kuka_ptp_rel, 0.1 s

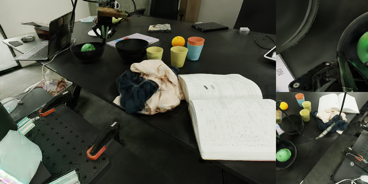R joints 18 51 17 -82 -5 124 -32, 571 386 74, -20 7 -98, -88 42 21, 4. Camera 56 -314 371, 60 54 -59, 66 -75 -3

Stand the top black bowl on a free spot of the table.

PTP_REL {A1 -0.14, A2 -0.18, A3 0.07, A4 -0.42, A5 0.09, A6 0.40, A7 -0.06}
GRIP(34.2)
